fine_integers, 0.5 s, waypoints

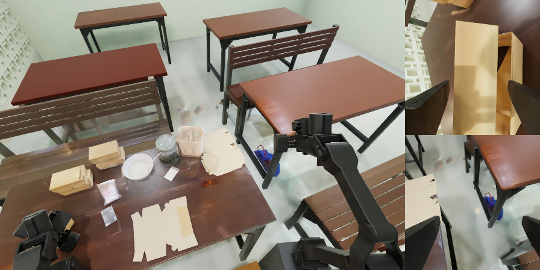R 354 -407 275, 76 -1 -65, -2 -100 -1, 86. L 156 518 90, 51 55 -67, -20 -68 -71, 60. Camera -111 -55 854, 67 -2 -75, -6 -100 -3
35429,-40665,27531,28475,-413,13206,8596,15594,51817,8981,-23115,4967,-5390,5981

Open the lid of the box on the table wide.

35431,-40670,27543,28469,-411,13210,8600,15639,51785,9051,-23103,4957,-5420,4910
